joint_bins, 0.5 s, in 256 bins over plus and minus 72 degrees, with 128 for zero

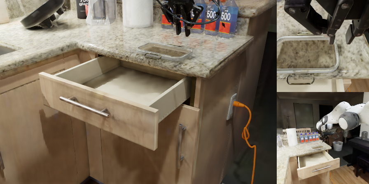R joints 19 49 -29 -68 26 129 -5, 831 -2 99, 30 -2 -95, -9 -100 -1, 28. Camera -39 -345 328, 78 46 -43, 51 -86 0

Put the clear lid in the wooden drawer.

121 144 131 146 130 127 129 79
